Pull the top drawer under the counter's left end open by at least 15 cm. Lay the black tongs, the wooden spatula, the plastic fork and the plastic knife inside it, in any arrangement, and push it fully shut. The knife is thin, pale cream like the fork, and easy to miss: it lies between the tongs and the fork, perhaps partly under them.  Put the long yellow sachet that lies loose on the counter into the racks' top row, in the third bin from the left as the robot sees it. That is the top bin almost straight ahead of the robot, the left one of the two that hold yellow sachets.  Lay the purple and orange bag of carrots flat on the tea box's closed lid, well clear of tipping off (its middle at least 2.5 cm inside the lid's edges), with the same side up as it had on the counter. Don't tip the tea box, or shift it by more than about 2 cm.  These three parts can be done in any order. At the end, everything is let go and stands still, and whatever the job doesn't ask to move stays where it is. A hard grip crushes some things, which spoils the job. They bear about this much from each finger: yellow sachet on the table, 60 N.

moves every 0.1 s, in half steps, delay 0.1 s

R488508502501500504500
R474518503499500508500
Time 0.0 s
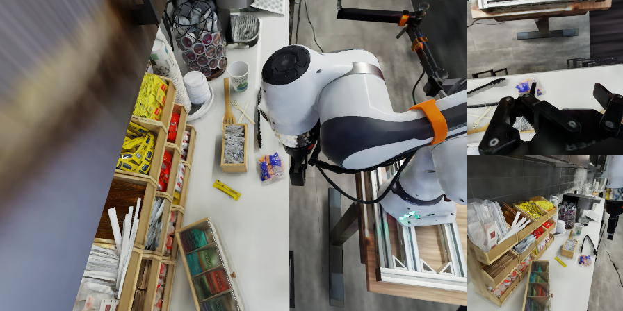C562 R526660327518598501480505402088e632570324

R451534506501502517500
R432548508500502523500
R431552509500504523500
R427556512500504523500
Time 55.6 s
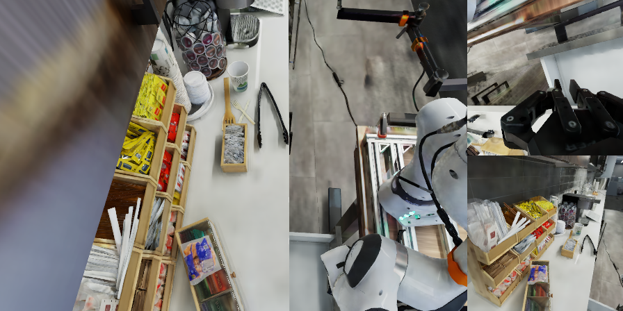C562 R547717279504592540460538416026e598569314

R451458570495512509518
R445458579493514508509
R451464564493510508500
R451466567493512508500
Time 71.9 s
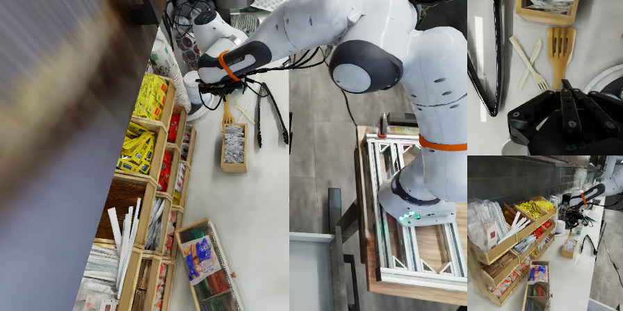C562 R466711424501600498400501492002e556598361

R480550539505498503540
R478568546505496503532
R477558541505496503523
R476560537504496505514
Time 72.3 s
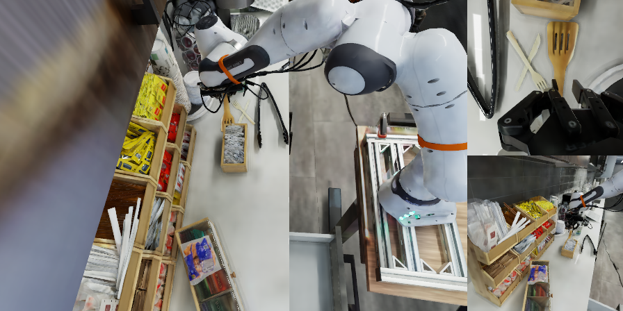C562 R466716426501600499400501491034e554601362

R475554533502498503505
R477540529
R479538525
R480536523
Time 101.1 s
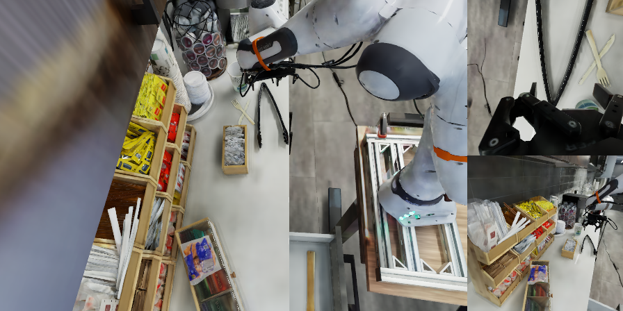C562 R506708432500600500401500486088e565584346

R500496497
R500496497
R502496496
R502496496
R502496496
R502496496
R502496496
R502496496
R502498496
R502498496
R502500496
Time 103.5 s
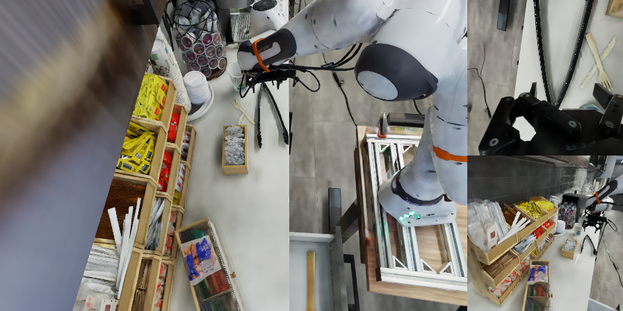C562 R506711430499600497401499489088e564585346

R500614526506502498500
R499600524506500498500
R496584524
R492556522504500499460
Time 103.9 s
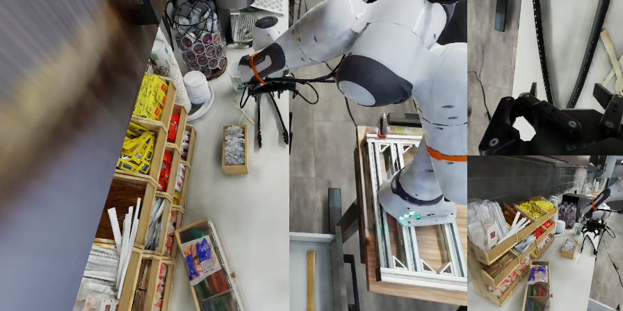C562 R507725430500600498400500491088e558590349

R489534524504500499460
R487518526506500501460
R486512524506500501460
R489512522504500502460
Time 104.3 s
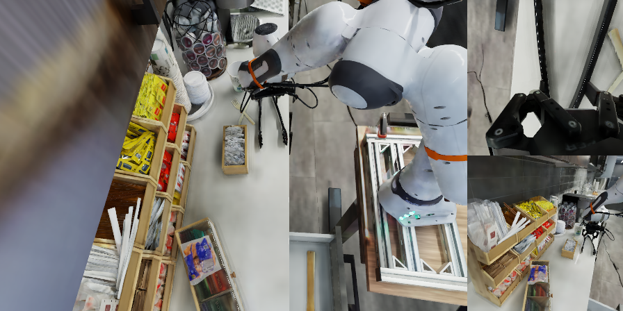C562 R507729430500600498400500491061e555593350

R493516521503500500460
R498518517503500500460
R500520513503498498462
R502520509503498498463
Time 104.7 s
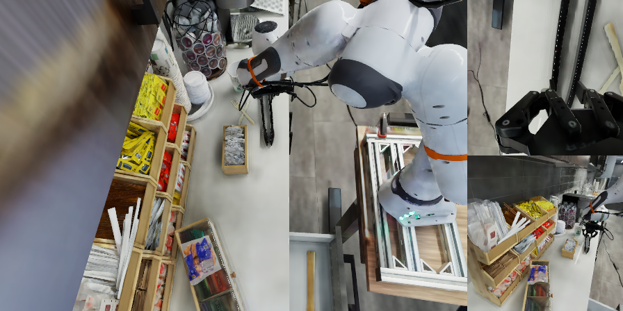C562 R506728432499600499400499491037e555593350

R504520505502500496463
R504520505
R504520502
R504520502
R504520502
R507512499
R509506498
R510496497
R512488496
R512472496
R512456493
R512428493
R511402488
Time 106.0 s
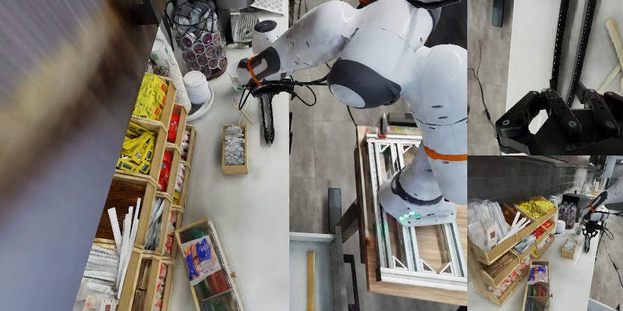C562 R506727434499600500400499490037e556593350

R508382481
R509372475
R512400473494504499490
R513432472494504499490
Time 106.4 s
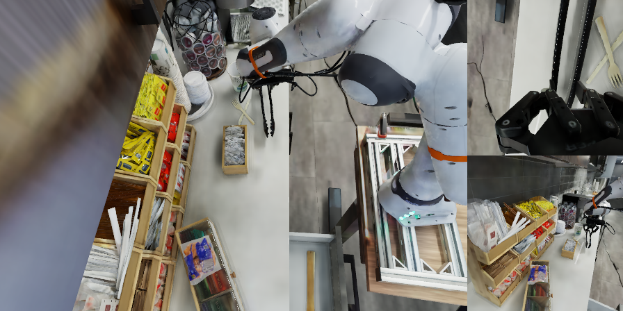C562 R505715435499600502401500489037e559588348

R517462474495504497490
R520478474495504497490
R520484474496504495490
R519482475496504495490
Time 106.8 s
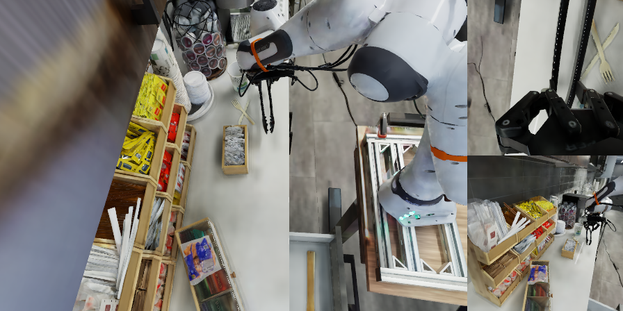C562 R505711435498600502401499489037e562586347

R514480476
R508482481
R504486489
R503494498
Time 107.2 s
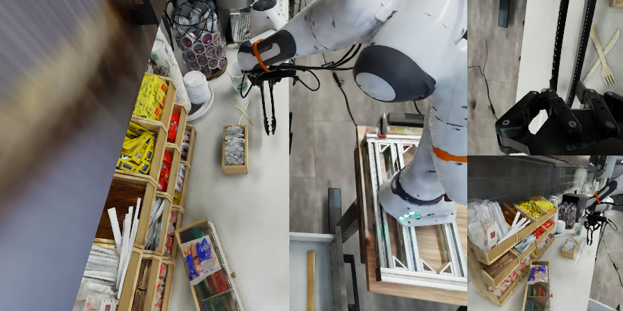C562 R507709432500600500400500490037e564584346

hold
R500504503
R498504504
R498504504
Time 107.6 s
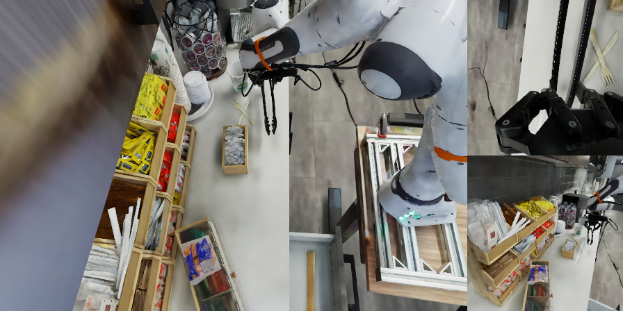C562 R508708431500600500400500491037e565583345

R498504504
R497504505
R497504505
R498504504
R497504505
R497504505
R497504505
R495502504
R495500504
R495498504
R495498504
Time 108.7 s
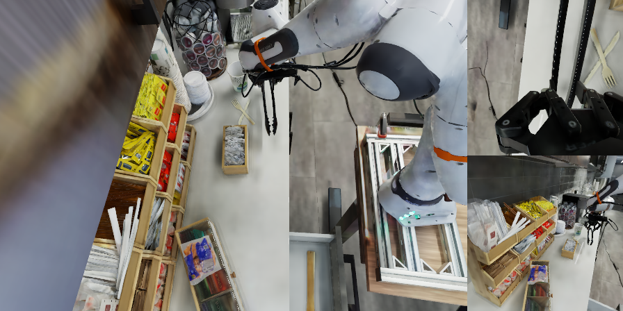C562 R508709432501600500400501491037e565583345

hold
hold
hold
hold
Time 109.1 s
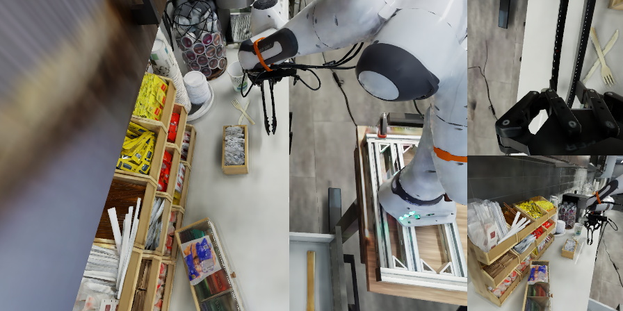C562 R507709432500600500400500491037e565583345

hold
R501500489
R503498475
R505496445498504501490
R509492419500506500490
R513488403498508501490
R517482392500508503490
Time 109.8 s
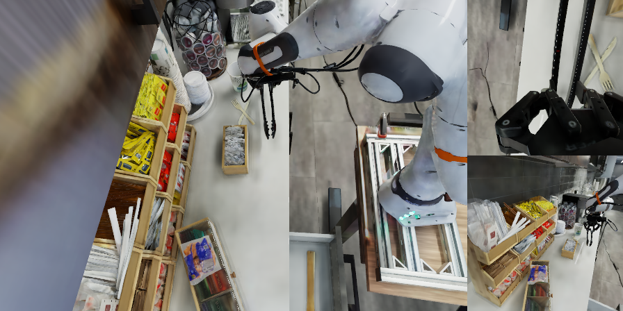C562 R506709427502600500400502491037e566582344

R522478386499510506490
R526478385499510506490
R525482406497508505490
R525484403495508507490
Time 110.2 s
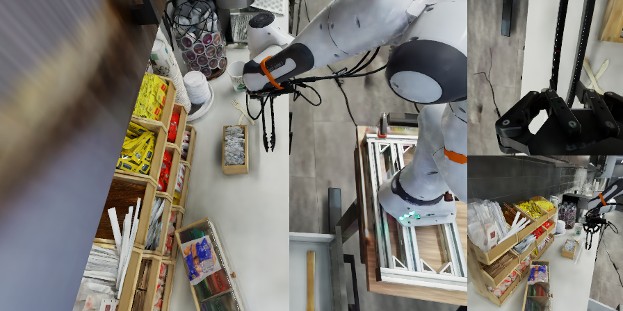C562 R507708414503600502400503494037e572577339

R525484403495510507490
R525484393497510505490
R521486407498508507490
R520488403496508508490
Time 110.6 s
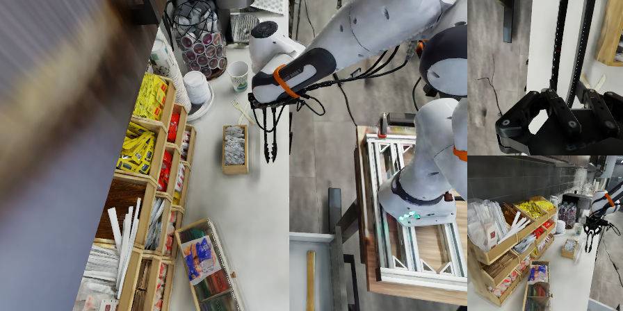C562 R508706403503600502400503497037e581573338

R522488399495508507490
R523488390495510507490
R518490407493508508490
R519492401493508508490
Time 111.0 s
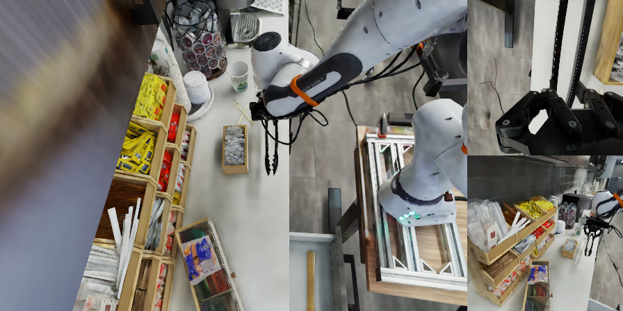C562 R510705391503600503400503500037e590570339

R520492397493508508490
R522492386495508507490
R518494404495506507490
R520494400492506506490
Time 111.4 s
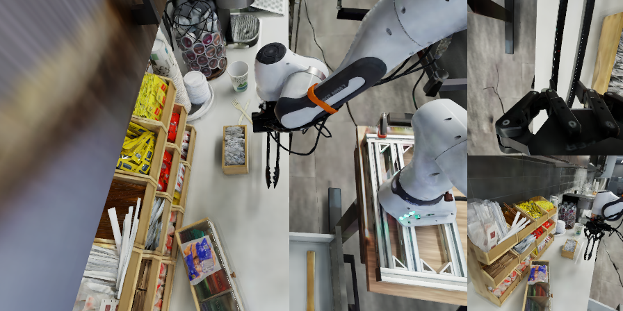C562 R511704380503600503400503503037e598569340

R524496399494508505490
R527496389494508505490
R525498409495506504490
R528498406495506504490
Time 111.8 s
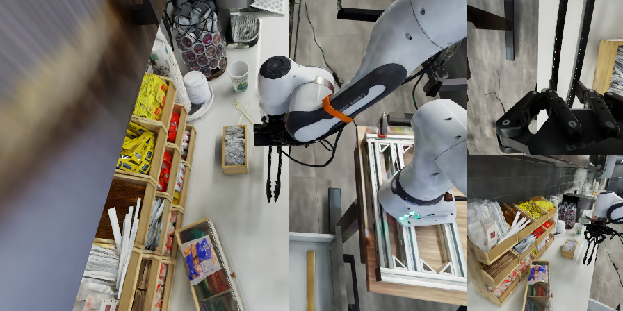C562 R512703367502600502400502506037e604568341

R531498404495508504490
R534500391495510504490
R532500411495508504490
R533500410495506504490
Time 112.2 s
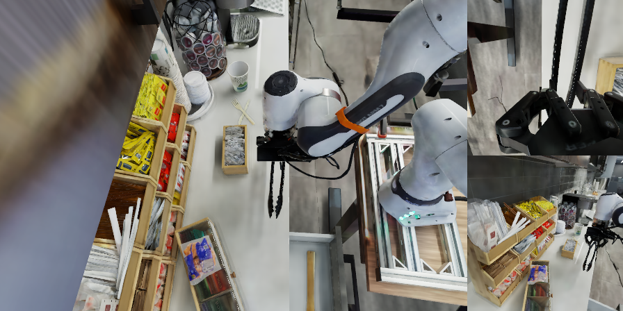C562 R514703356502600502400501509037e608568341

R534502407495508504490
R536502395495508504490e543500496
R533502413495506504490
R534504411495506504490
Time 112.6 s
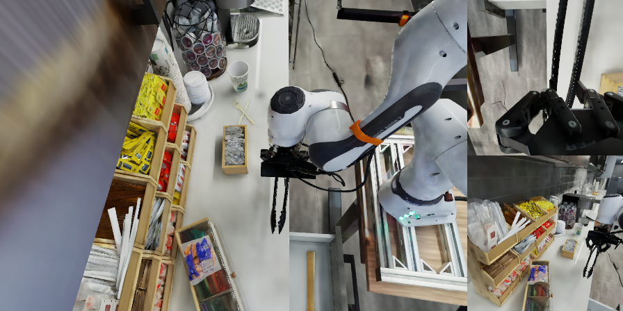C562 R517703344501600502401501511037e611568340

R537506412494510502490
R541508404494512502490
R537506417492510503490
R537508412492508503490
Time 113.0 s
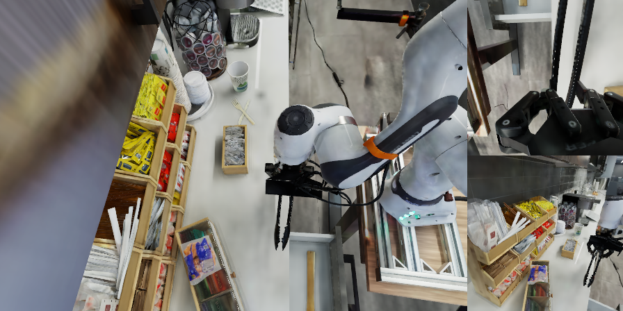C562 R520704333501600503401501513037e613568338

R541508406492510503490
R545510396491510502490
R541508414493508501490
R541510414493508501490
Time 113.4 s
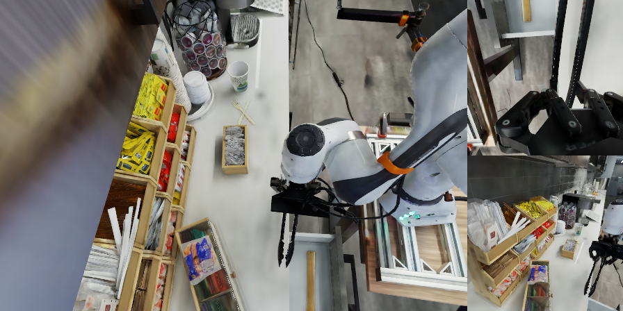C562 R523705322501600503401500516037e614568337

R543510412494510502490
R547512402494510502490
R541510419494508502490
R542510418493508501490
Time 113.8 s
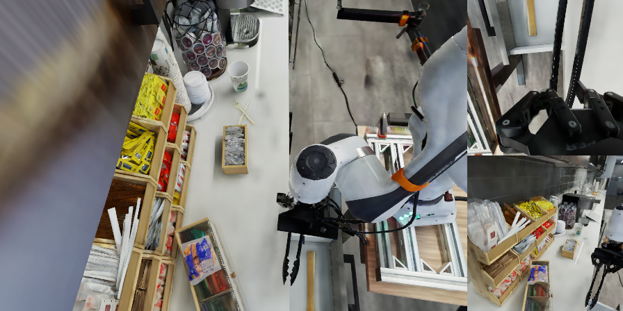C562 R526706310500600503402500518037e614567336

R543512415493510501490
R545514406494512499490
R540514422494510499490
R540516422496510498490
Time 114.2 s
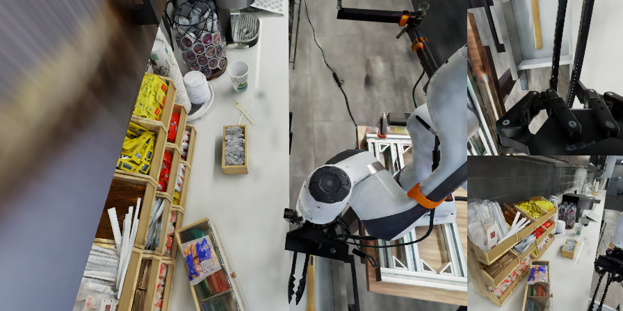C562 R530707299499600502402499521037e614567334

R541520419496510498490
R543522410496510498490
R536518426496508498490
R533528425496510498490
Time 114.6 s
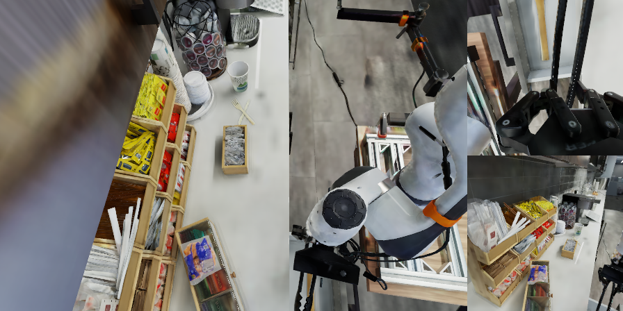C562 R535708288499600501403499524037e612567332

R529536424496512498490
R531542420496512498490
R528564426498510497490
R524582437498508497490
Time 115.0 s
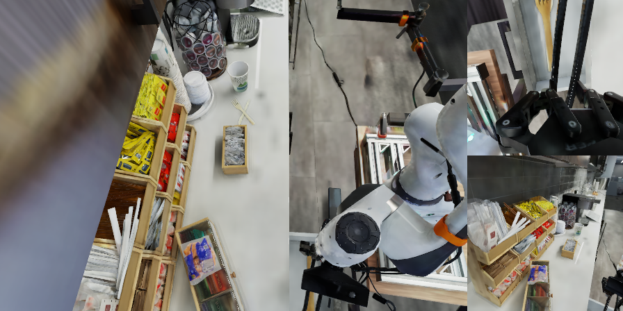C562 R538712278498600500404498527037e608567327

R516574456499506496490
R510584474499506496490
R504590482
R503576488
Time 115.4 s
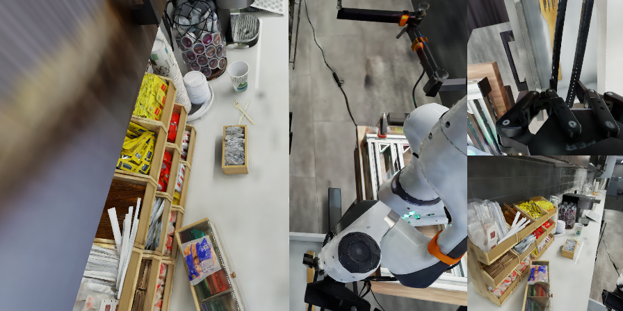C562 R541722272499600500404499528037e597569319

R504584492
R501590494
R499576498
R497586500
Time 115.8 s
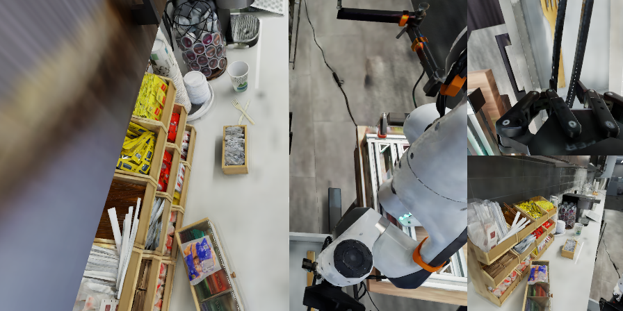C562 R541733270500600499404500528037e586573311

R496592501
R497578500
R496578501
R490576500e451558429
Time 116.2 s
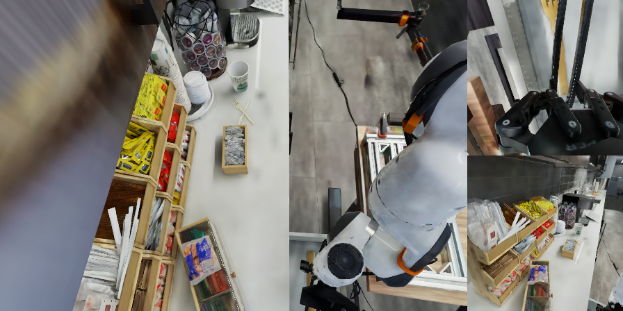C562 R541744270501600499404501529037e576579303

R484574502e455558434
R478572505
R476570509
R476564511
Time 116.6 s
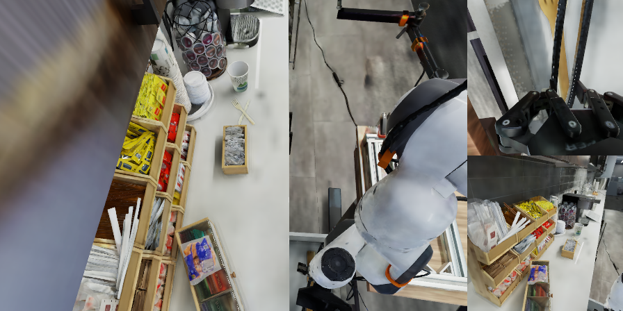C562 R540754269501600499405501530037e569587295

R480550513
R484542515
R488536517
R491530517
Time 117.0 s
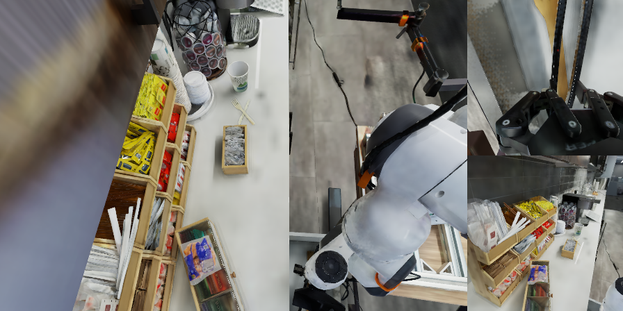C562 R538761269501600499405501530037e563593291

R492522516
R495520517
R495518517
R495518517
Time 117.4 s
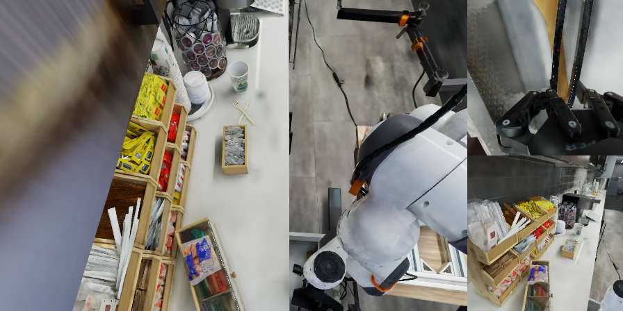C562 R538765270501600499405501530037e561597290

R496520518
R495516517
R496512518
R496508518
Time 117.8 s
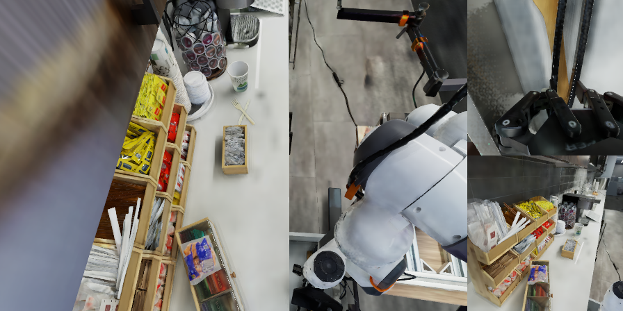C562 R537767270501600499405501530037e559599289

R498504517
R498504517
R498504517
R498504517
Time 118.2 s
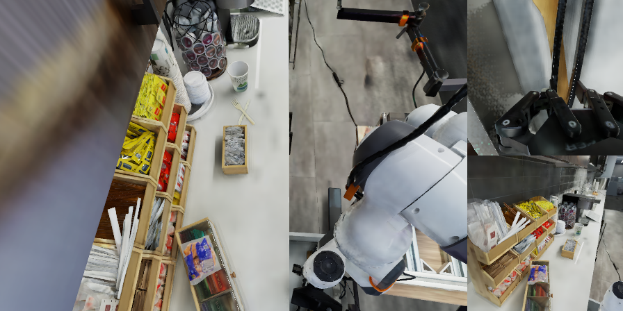C562 R537767270501600499405501530037e559599289

R500504513
R502502509
R502500506
R502500506
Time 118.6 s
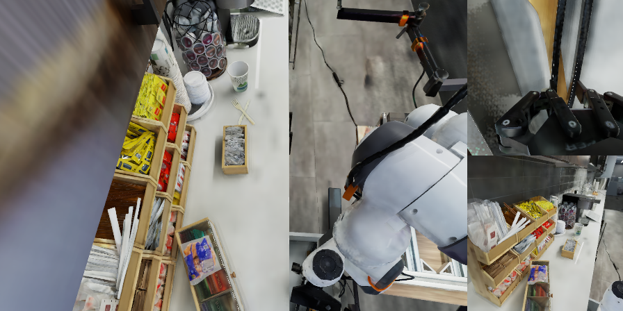C562 R537768271500600499404500530037e559599288

R504500505
R504500505
R505500503
R504500502
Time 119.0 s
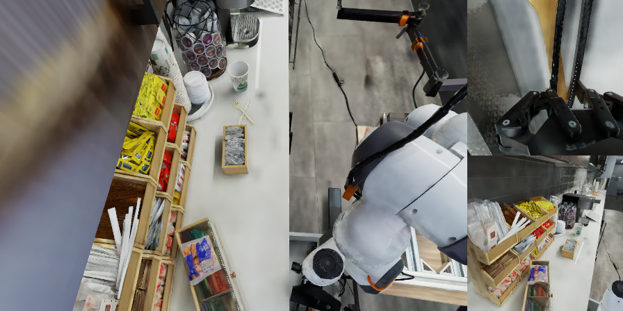C562 R537768272500600499405500530036e559599288

R504500502
R504500499
R504500499502500499538
R504500499500500500538
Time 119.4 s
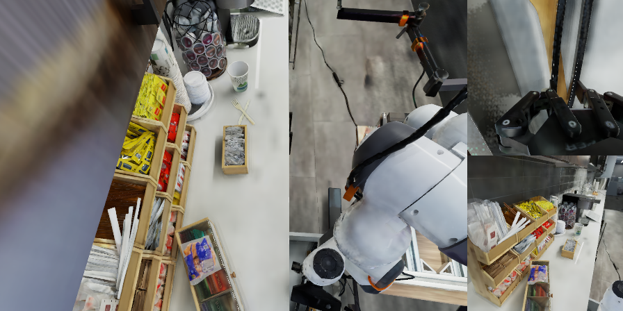C562 R537768272500600500404500530036e559599288

R504498499500500500538
R500496497500500500529
R495494497498500501520
R492492493498500501511
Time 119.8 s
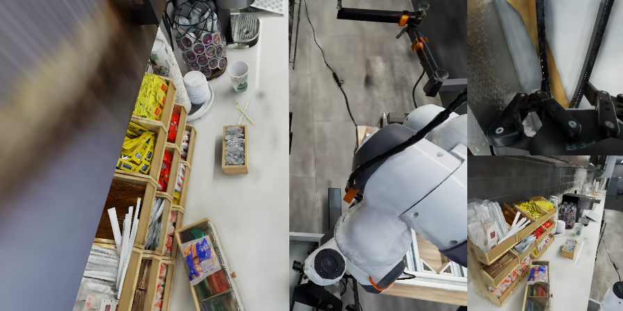C562 R538768273500600500404500529067e559600288

R492490493
R493490495
R495472497
R497456500
